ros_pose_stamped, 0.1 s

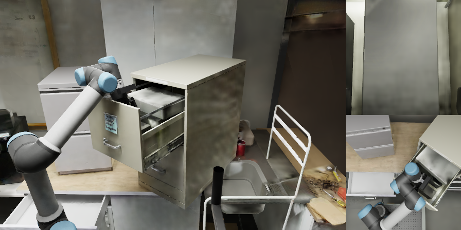R 291 -262 617, -22 -29 -93, -80 60 1, 85. Camera -794 -475 1121, 92 0 -40, 0 -100 0
pose: {position: {x: 0.2912, y: -0.2624, z: 0.6167}, orientation: {x: 0.440, y: -0.878, z: 0.081, w: 0.168}}
gripper: {position: 0.0847}

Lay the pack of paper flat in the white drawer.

pose: {position: {x: 0.2952, y: -0.2564, z: 0.5872}, orientation: {x: 0.442, y: -0.881, z: 0.073, w: 0.156}}
gripper: {position: 0.0833}
